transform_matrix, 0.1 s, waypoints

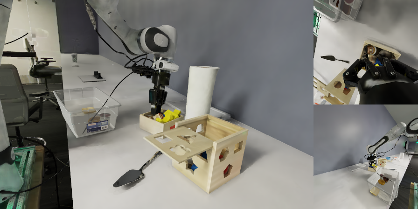R 546 59 74, -21 -18 -96, 74 62 -28, 43. Camera 209 -628 359, 42 85 -31, 90 -43 5
matrix: -0.643 0.736 -0.213 0.546 0.766 0.617 -0.179 0.059 0.000 -0.279 -0.960 0.074; gripper: 0.043

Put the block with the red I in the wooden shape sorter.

matrix: -0.637 0.740 -0.215 0.541 0.771 0.613 -0.173 0.055 0.004 -0.276 -0.961 0.057; gripper: 0.044
